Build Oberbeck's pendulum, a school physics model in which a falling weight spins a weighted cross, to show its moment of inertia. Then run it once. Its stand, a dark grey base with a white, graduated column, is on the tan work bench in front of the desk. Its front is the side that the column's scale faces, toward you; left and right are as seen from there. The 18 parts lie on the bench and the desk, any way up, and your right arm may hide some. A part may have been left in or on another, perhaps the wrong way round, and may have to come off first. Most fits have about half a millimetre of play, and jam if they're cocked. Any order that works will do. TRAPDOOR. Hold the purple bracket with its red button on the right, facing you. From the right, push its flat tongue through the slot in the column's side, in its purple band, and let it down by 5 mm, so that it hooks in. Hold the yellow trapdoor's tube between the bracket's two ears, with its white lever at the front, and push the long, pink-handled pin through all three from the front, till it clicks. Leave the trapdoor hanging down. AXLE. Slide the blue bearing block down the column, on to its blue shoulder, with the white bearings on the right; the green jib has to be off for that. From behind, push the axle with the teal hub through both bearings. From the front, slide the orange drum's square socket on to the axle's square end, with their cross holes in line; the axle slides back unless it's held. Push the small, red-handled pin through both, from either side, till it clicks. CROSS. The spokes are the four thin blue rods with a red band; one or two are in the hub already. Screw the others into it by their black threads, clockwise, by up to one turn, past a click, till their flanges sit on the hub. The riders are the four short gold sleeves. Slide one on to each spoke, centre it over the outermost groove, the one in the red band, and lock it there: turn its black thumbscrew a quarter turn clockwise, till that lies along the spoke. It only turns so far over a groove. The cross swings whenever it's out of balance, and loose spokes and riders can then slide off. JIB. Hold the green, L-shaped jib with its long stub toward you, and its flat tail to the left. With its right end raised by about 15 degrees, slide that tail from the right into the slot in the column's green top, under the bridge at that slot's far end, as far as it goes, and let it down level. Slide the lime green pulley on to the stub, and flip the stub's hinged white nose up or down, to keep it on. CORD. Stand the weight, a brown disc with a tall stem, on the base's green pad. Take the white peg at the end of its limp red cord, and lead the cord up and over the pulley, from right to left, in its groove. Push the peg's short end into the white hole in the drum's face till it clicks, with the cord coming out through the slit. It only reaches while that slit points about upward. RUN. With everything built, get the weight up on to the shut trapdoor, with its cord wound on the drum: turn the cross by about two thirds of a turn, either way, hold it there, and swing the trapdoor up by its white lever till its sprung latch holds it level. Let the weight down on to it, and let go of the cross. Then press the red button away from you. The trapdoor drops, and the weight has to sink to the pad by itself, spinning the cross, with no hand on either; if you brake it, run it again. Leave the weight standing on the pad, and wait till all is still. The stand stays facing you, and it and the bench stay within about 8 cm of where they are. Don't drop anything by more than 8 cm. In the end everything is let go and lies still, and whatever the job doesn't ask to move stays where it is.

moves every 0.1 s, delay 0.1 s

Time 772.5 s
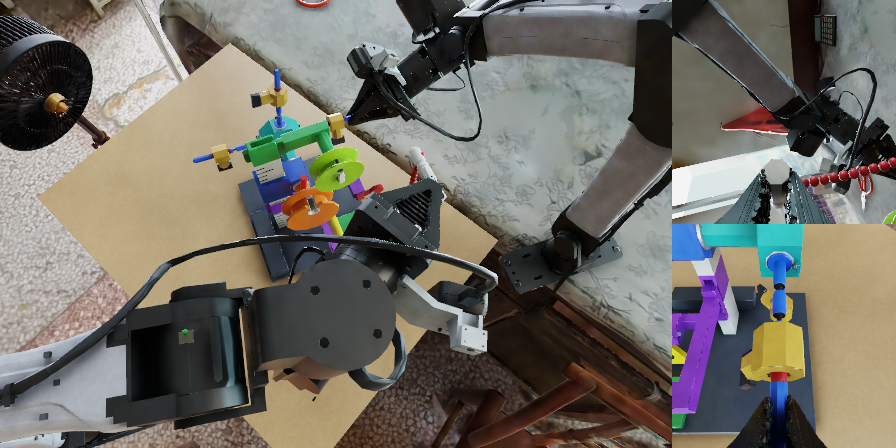C569 R501639347419549466463502593007 L520582290560522577478597490010

L502479499
L503480500
L505482500
L508490500499501500492
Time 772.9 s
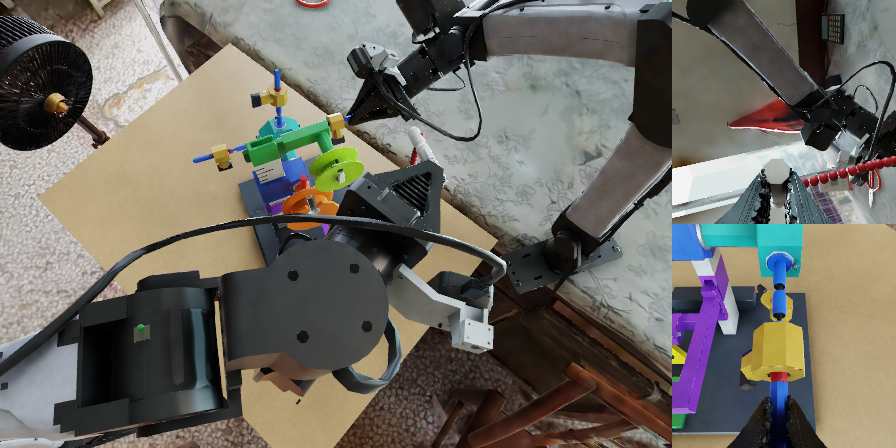C569 R501639347419549466463502593007 L519575289560522577478597490010

L509496501
L510500501
L511500502499501499492
L510498503
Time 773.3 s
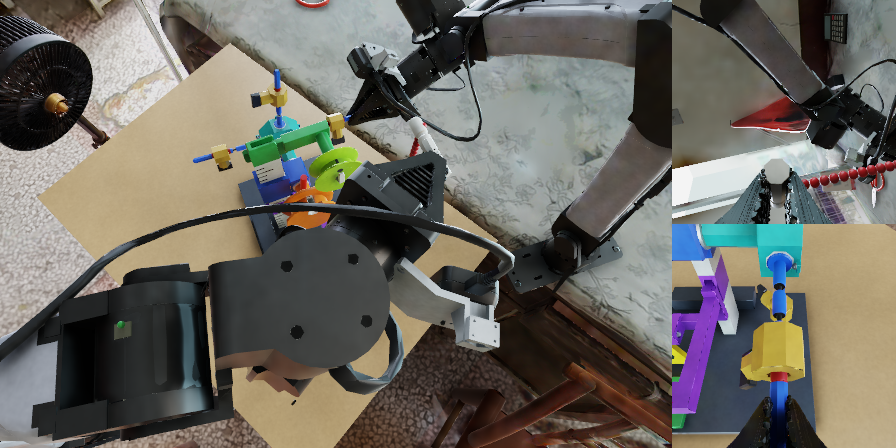C569 R501639347419549466463502593007 L519572289560522577477597490010

L510497505500501497492
L510496508500501497492
L510496510500501497492
L510496513500501497492
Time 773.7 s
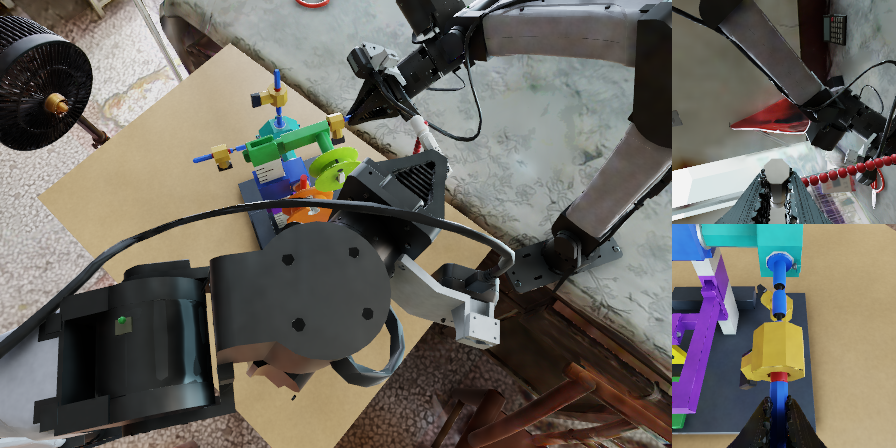C569 R501639347419549466463502593007 L519573291560523576477597489010

L510495514501501497492
L508495516501501497492
L506495516501502497492
L504493518501502496492
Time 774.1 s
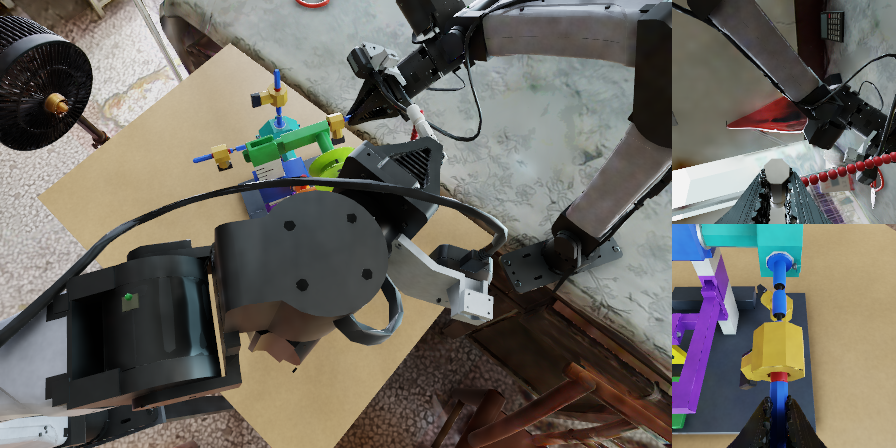C569 R501639347419549466463502593007 L518574295560524576476596488010

L503490518501502496492
L501490517502502495492
L500489516502502495492
L499489514502502495492
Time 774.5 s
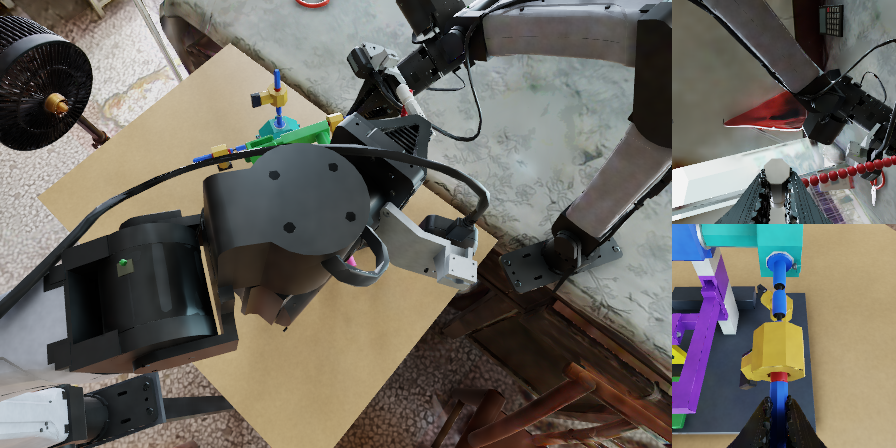C569 R501639347419549466463502593007 L516574301560525576476596488010

L497490513502501495492
L495490511502501495492
L494489509502501495492
L495487505502502495492
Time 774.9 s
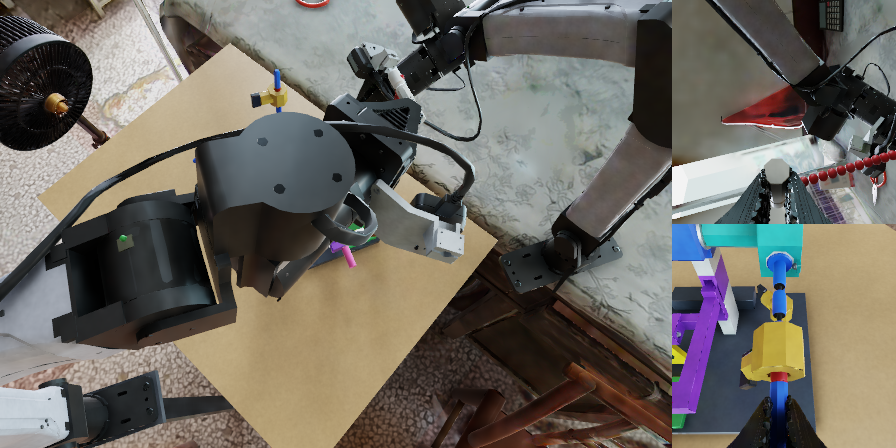C569 R501639347419549466463502593007 L515575305559525577476596488010

L494486502502502495492
L494487501502502495492
L494488501502501495492
L494488502502501495492
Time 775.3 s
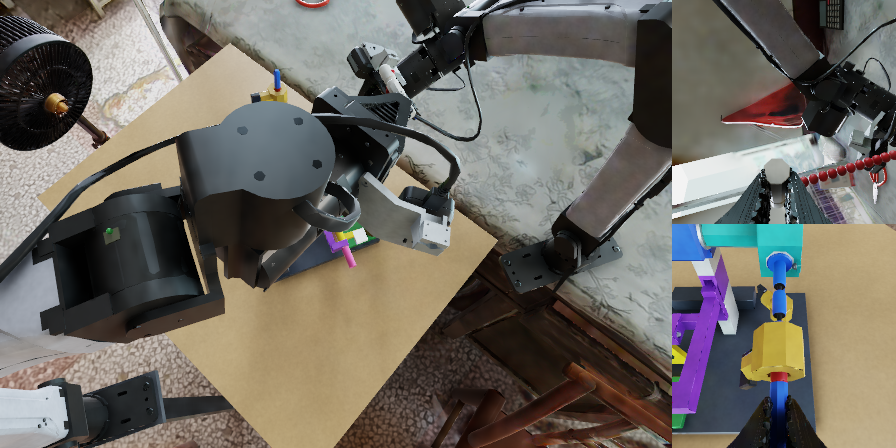C569 R501639347419549466463502593007 L513575306559525576476596488010

L495489502502500496492
L496489502502500496492
L496490501502500496492
L496491501501500497492
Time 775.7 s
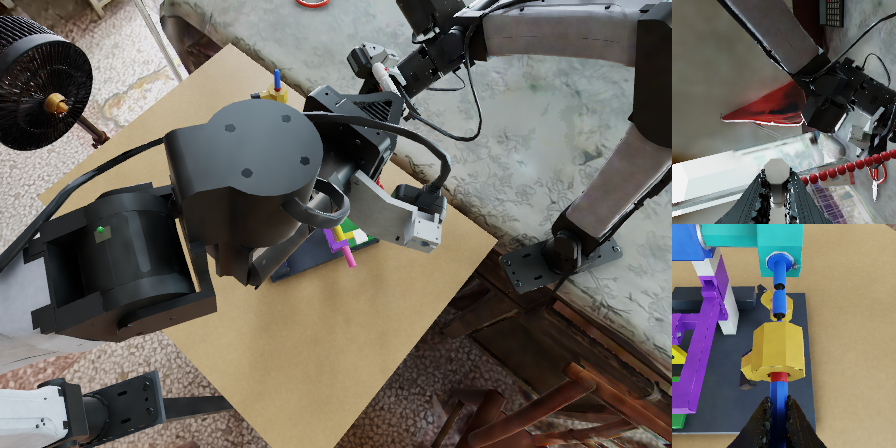C569 R501639347419549466463502593007 L511575306559525577476596488010

L497491502501500497492
L498491502501500497492
L498491501501500497492
L499491501501501497492
L499491501501500497492
L499491500501500497492
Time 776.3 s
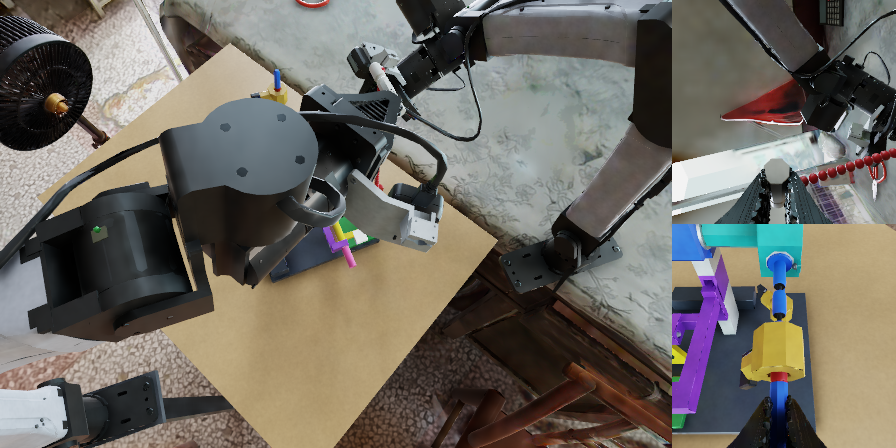C569 R501639347419549466463502593007 L511575306559525577476596488010

L499491500501500497492
L499491500501500497492
L499492500501500497492
L499492500501500497492
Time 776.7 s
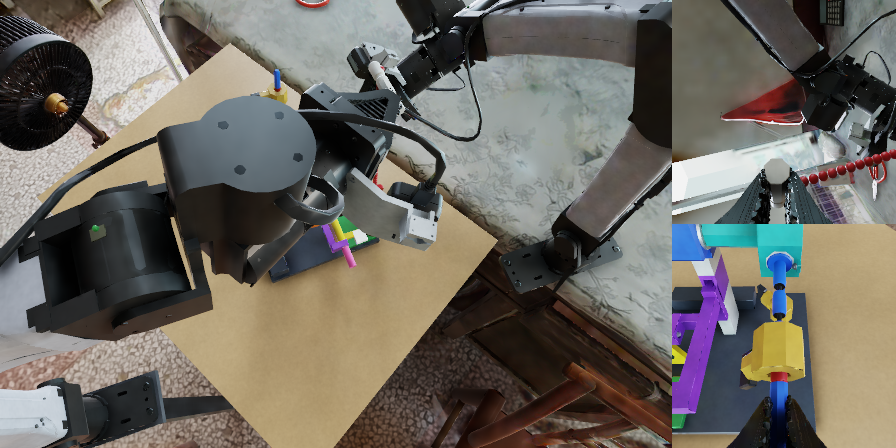C569 R501639347419549466463502593007 L511575306559524577476596488010

L500493500
L500494500
L500496500
L500498500
